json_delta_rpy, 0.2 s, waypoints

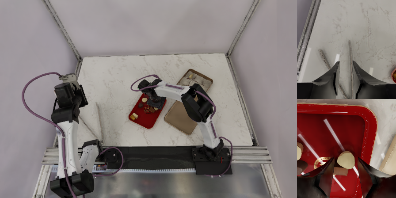R 291 -15 27, 30 -15 -94, -42 -91 1, 43. L 237 365 234, 79 20 -58, 26 -97 0, 23. Camera -190 -5 945, 50 4 -86, 0 -100 -4

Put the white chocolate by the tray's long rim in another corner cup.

{"right": {"position": {"x": 0.0, "y": -0.1, "z": -0.3}}, "left": {"position": {"x": 0.0, "y": -0.1, "z": 0.1}}}
